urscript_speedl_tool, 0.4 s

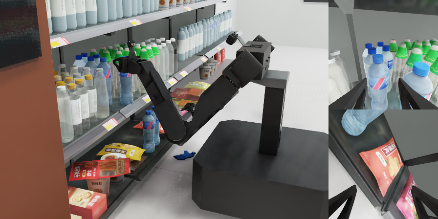R 121 811 2087, -85 47 25, -24 -76 60, 87. L -207 377 1678, -71 -2 70, 70 0 71, 49. Camera 950, 0 34 94, 100 0 0

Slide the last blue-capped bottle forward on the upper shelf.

speedl(in_tool([0.000, 0.000, 0.000, 0.00, 0.00, 0.00]), a=5) # right
rq_move(30) # right
speedl(in_tool([-0.001, -0.007, 0.093, -0.01, 0.00, 0.00]), a=5) # left
rq_move(128) # left
